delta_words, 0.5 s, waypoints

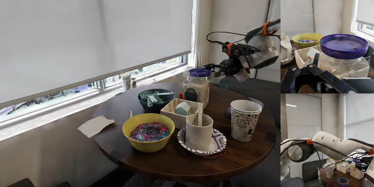R 289 249 795, -91 5 -42, -42 2 91, 88. Camera 401, -3 38 92, 100 7 0

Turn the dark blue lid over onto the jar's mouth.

R right 3 up 11 away 1 tipleft 3 open 1
